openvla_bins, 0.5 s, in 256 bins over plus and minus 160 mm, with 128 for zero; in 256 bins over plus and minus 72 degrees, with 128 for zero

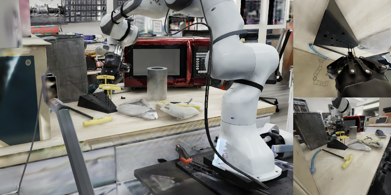R -179 -30 1440, -14 92 -37, 97 6 -22, 3. Camera 415, 0 -97 -25

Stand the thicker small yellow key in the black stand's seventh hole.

128 130 128 128 128 128 0
